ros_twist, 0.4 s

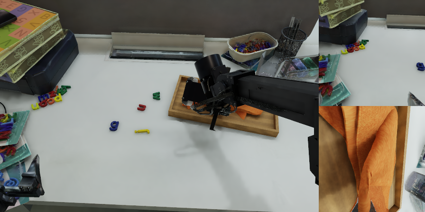R 492 -175 67, 62 -23 -75, 71 -23 66, 9. L 242 301 132, 98 1 -18, 2 -100 2, 88. Camera -28 -14 617, 67 2 -74, 4 -100 0

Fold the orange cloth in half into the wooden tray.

right_twist: {linear: {x: 0.000, y: 0.000, z: 0.000}, angular: {x: 0.00, y: 0.00, z: 0.00}}
right_gripper: {position: 0.000}
left_twist: {linear: {x: 0.000, y: 0.000, z: 0.000}, angular: {x: 0.00, y: 0.00, z: 0.00}}
left_gripper: {position: 0.088}
